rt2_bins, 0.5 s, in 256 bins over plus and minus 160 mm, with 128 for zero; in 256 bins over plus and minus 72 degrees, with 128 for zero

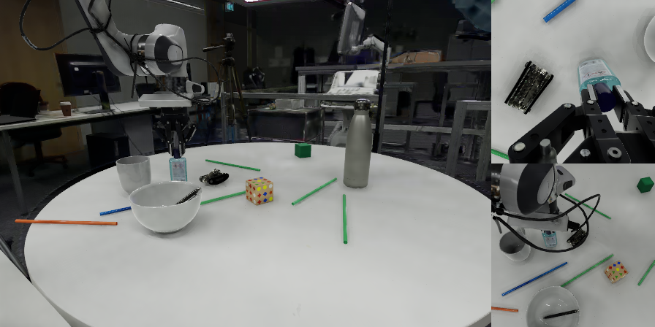R 607 154 108, -1 0 -100, -54 84 1, 23. Camera 54 -564 326, 74 61 -28, 63 -78 -2

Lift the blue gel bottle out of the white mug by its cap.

0 128 128 128 128 128 128 122
